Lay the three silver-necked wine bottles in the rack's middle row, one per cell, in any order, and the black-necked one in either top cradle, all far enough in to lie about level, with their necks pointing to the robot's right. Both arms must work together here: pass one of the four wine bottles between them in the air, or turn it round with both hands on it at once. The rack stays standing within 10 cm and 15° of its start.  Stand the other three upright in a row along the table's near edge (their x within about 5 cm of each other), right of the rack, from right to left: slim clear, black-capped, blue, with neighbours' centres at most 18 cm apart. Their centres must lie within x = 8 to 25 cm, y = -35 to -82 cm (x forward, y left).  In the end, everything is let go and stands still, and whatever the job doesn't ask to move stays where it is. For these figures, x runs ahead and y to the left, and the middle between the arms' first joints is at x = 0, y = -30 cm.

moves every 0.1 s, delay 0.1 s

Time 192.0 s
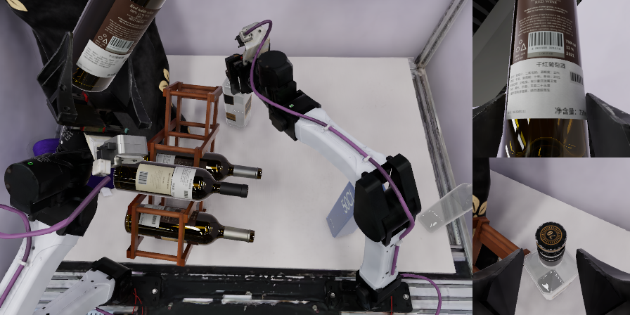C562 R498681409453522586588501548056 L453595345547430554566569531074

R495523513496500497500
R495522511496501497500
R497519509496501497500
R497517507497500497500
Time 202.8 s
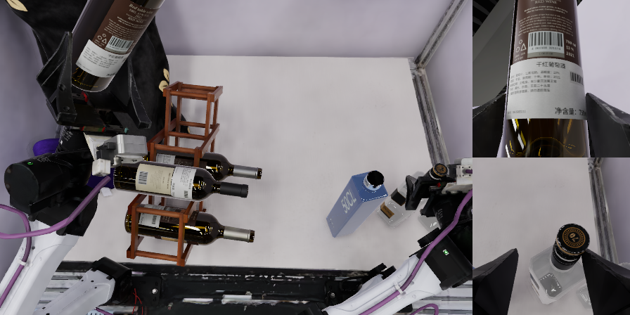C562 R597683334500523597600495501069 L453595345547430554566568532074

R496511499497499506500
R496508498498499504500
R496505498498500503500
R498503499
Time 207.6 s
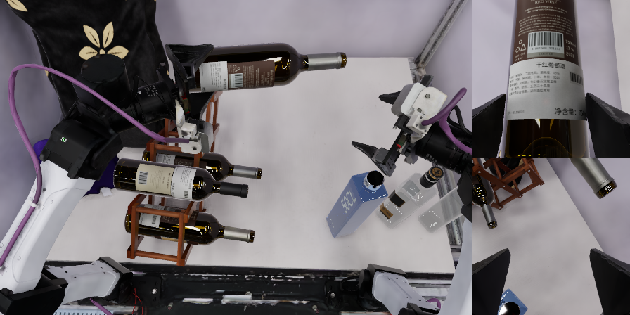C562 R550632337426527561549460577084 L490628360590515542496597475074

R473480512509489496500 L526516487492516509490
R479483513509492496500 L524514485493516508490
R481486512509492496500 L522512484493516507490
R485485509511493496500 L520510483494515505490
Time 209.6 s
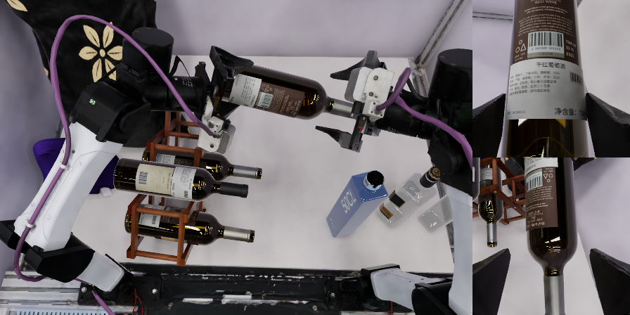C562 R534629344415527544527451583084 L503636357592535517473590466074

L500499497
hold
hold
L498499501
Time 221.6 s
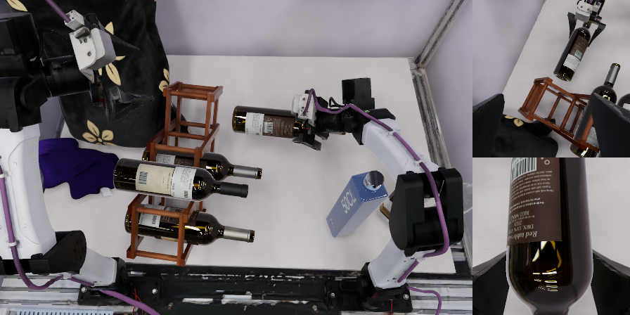C562 R535713383421552531516469594074 L459629360589525538530533410084

R500495500501499502490 L500501502
R500492500501498505490 L500501502
R500489500501497508490 L500501502
R500486500501497510490
R495488501501497508490
R491490504502499506490
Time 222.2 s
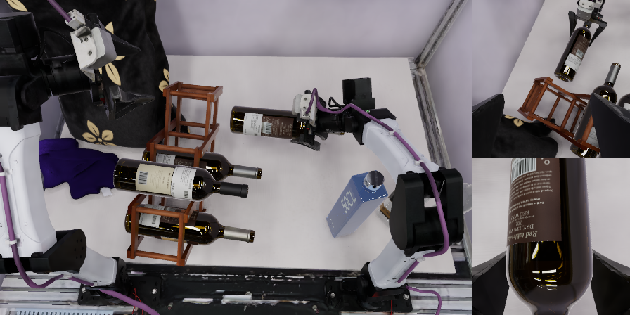C562 R533711382417548528514470594074 L459629361589525538529532410084

R486493506502500504490
R483494507502500503490
R480496506
R478498506
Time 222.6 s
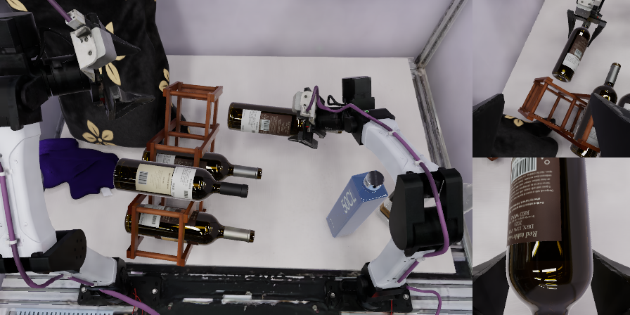C562 R530709382415545527514470594074 L459629361589525538529532410084

R483500508
R488501511
R493502513501504499490
R495503514501504499490
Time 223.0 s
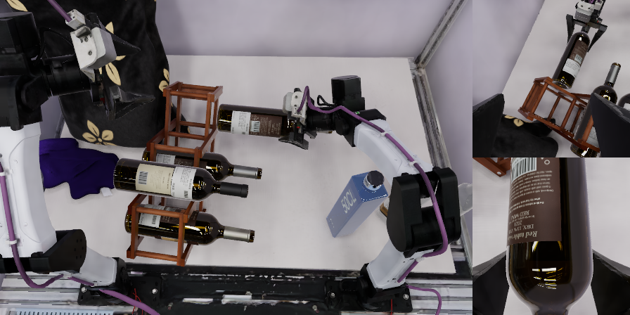C562 R525708381414544525513470595074 L459629361589525538529532410084

R497504514501504498490
R499505514502504498490
R501505515502504498490
R502505515502504498490
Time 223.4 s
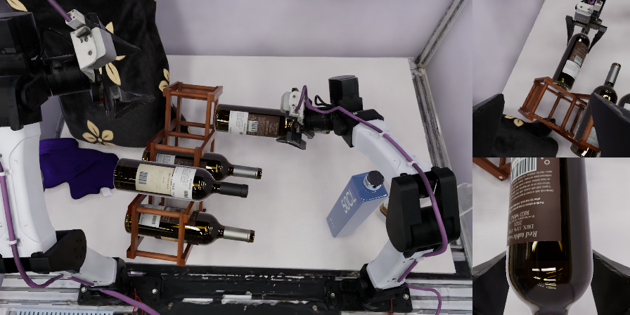C562 R523708381413543525513471595074 L459629361589525538529532410084

R502505515502504498490
R502505515502504498490
R502504514502504498490
R501501510502503498490
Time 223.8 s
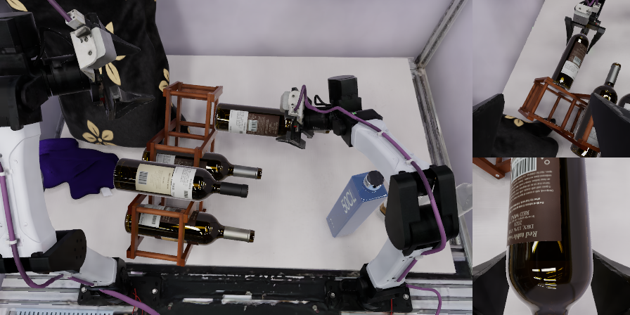C562 R524709383414544526514471595074 L459629361589525538529532410084

R501496507503502499490
R500494503
R496496501
R494498500
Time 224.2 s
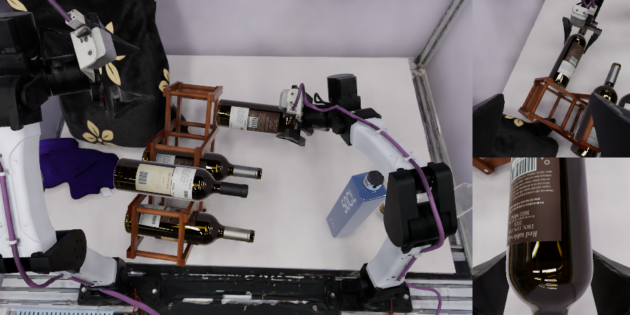C562 R524710385415545529516469594074 L459629361589525538529532410084

R492498499
R492498499
R495499500
R498500500
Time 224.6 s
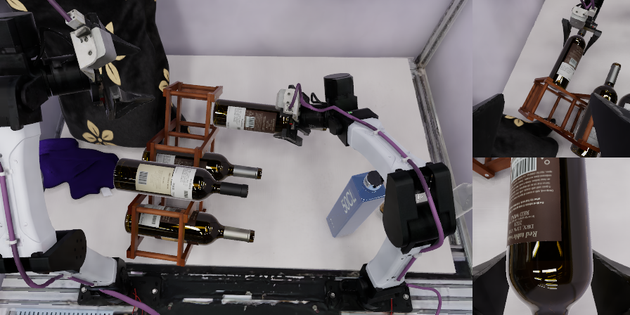C562 R522709385415544529515469594074 L459629361589525538529532410084

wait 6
R498501501
R495501501
R493501501
R491500501
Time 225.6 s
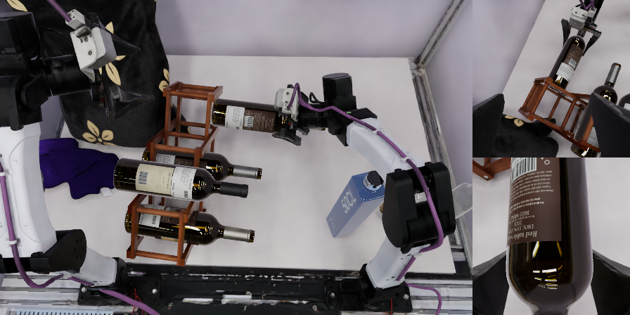C562 R521709385415545529516469594074 L459629361589525538529532410084

R493500501
R496499501
R499499502
hold
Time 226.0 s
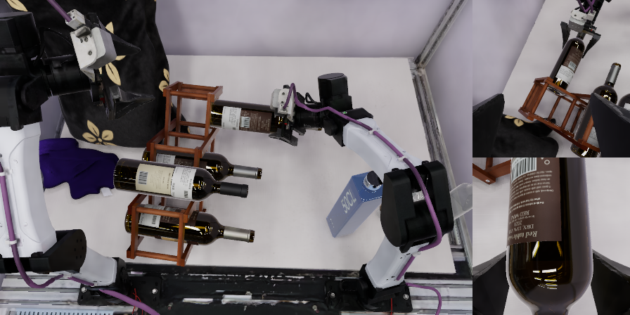C562 R519709385415545528515469594074 L459629361589525538529532410084

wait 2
R491500504501501502490
R483500507501502503490
R475502508502502504490
R472504506501501504490
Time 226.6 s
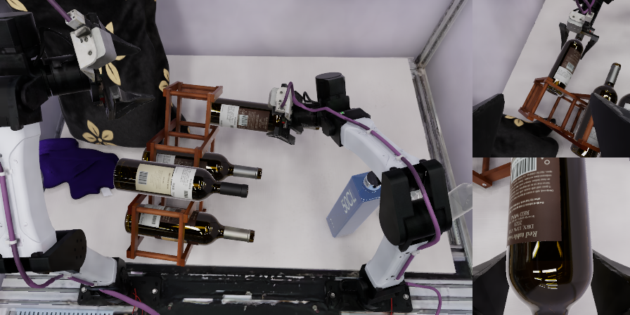C562 R517709387415543529517469594074 L459629361589525538529532410084

R473504506501501504490
R475505506501502503490
R476502507501502502490
R475499507
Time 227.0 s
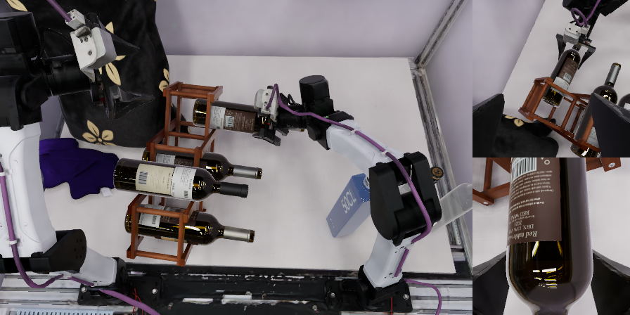C562 R508712387413541528517470594074 L459629361589525538529532410084

R478497507
R482497506
R486498506
R487498505
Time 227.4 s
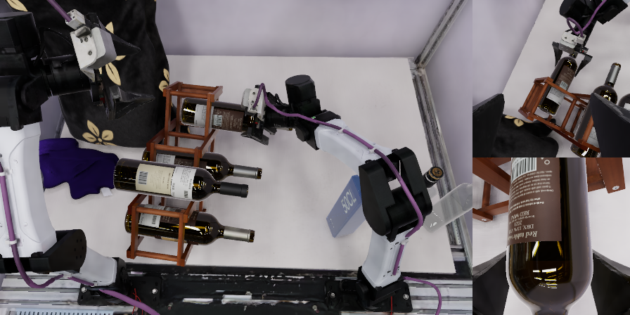C562 R501712388413540528517470594074 L459629361589525538529532410084

R486498505
R486498506
R486498506
R486498505
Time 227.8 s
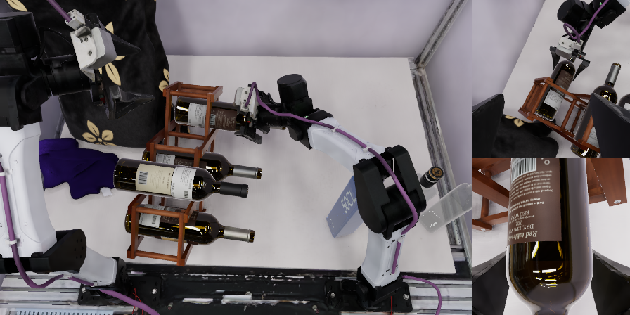C562 R496712389413540528517470594074 L459629361589525538529532410084

R487499505501502499490
R487499505500502498490
R487499505500502497490
R489499504500502496490
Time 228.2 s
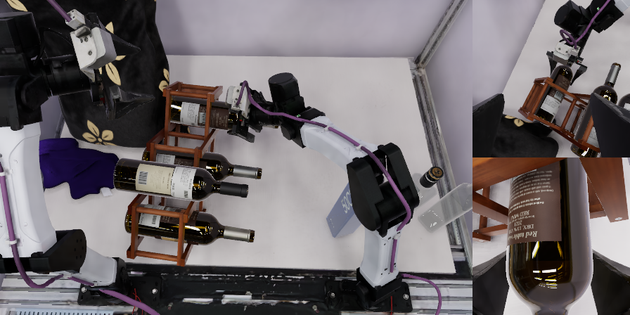C562 R491712390413540528516470594074 L459629361589525538529532410084

R494500503499502496490
R496499502500502496490
R497499503500502497490
R496498503501502497490
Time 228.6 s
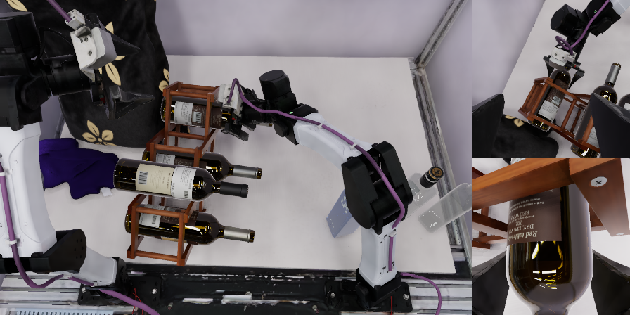C562 R488711390414542528516470594074 L459629361589525538529532410084

R494497503501501497490
R496497502
R499498502
R502499501
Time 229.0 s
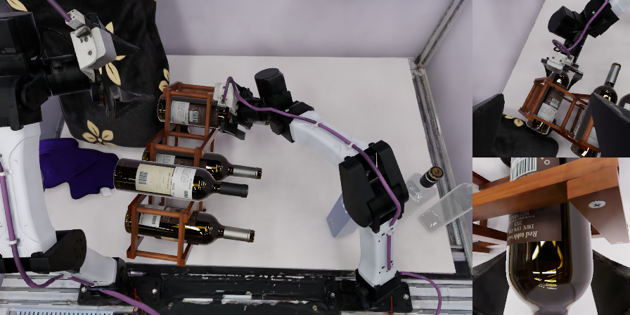C562 R486711391414544528515470594074 L459629361589525538529532410084

R503499502
R502498502
R502498502
R501497502
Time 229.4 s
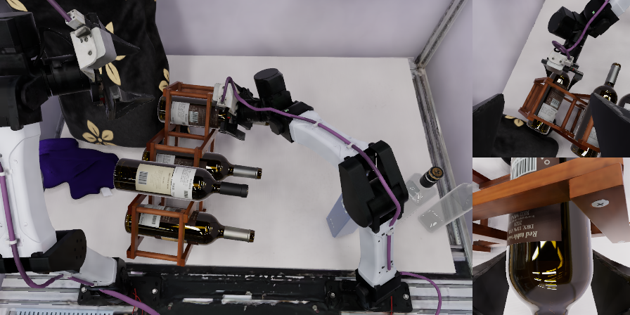C562 R486711391415545528515471594074 L459629361589525538529532410084

R501497502
R501497502
R501497502
R501497502
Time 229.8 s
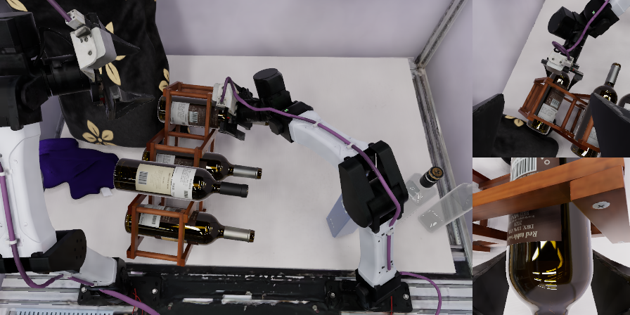C562 R486711391415545528515470594074 L459629361589525538529532410084

R501497502
R501498502
R501498501
R501498501
R502501501500501500490
R503505500499502499490
R504508500498502498490
R506511500498503497490
R506513500497503497514
R507514499497503497511
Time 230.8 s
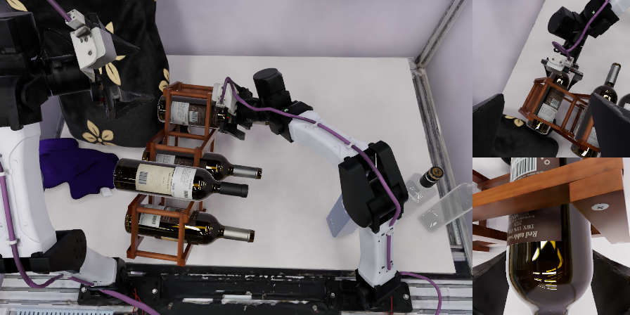C562 R486711391416545529515470594074 L459629361589525538529532410084

R507514499497503496511
R508518497495503496500
R515508486492501494500
R522497475491500494500
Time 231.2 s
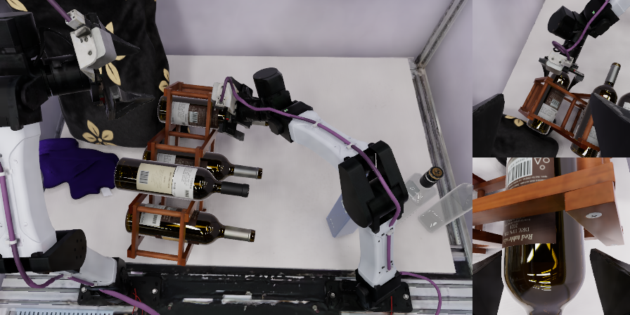C562 R486710392415544530516468593085 L459629361589525538529532410084

R529479468492499495500
R534465462494497497500
R535469466495498499500
R536486471493500499500
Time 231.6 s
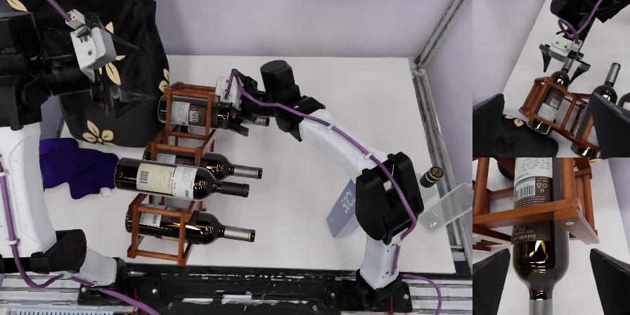C562 R489693387414540532516462591085 L459629361589525538529532410084

R528519477488500496500
R519545480483500492500
R511557483481499491500
R509558484481499491500
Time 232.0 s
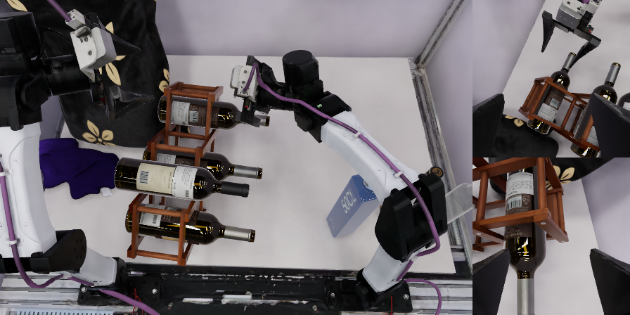C562 R495679385412532536519455587085 L459629361589525538529532410084

R509557485481499491500
R509556485481499491500
R509552486483499492500
R507541490486500494500
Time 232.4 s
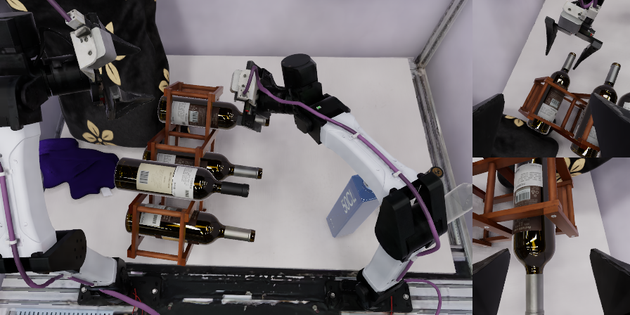C562 R496686383413538532517461591085 L459629361589525538529532410084

R505528494490500496500
R502514496494500498500
R500503498
R500498499
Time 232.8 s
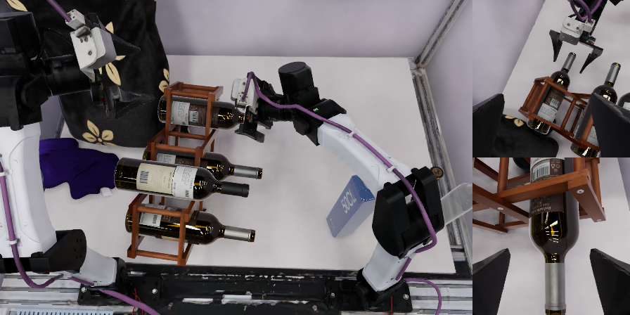C562 R497694381415544529515469594085 L459629361589525538529532410084

R499496500
R499496500
R500496501
R500497501
R499496501
R500497501
R500497501
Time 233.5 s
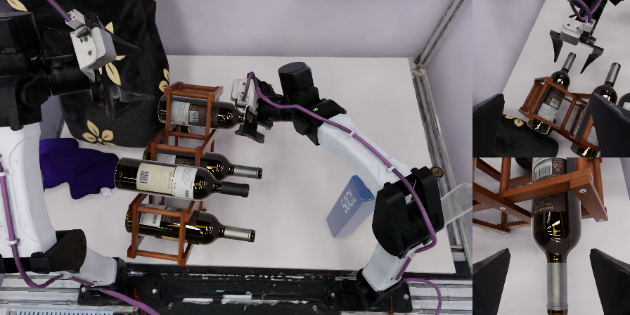C562 R497694381415544528515469594085 L459629361589525538529533410084

R500497501
R500497501
R500497501
R499497501
R499497501
R500497501
R500497501
R500497500
R500498500
hold
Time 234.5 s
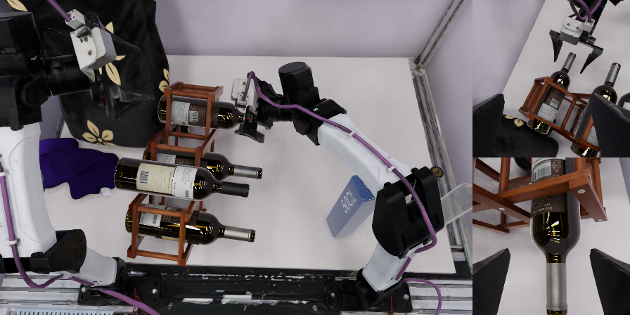C562 R497694381415544528515469594085 L459629361589525538529533410084

hold
hold
hold
hold
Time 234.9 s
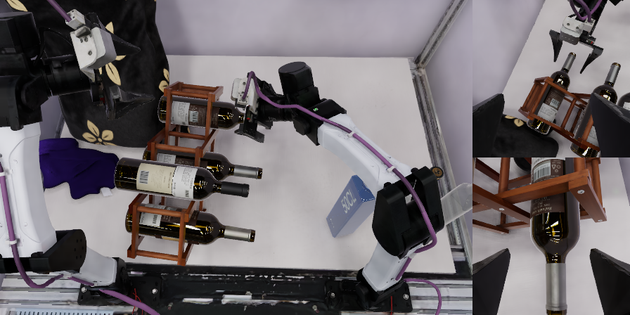C562 R497694381415544528515469594085 L459629361589525538529533410084

done
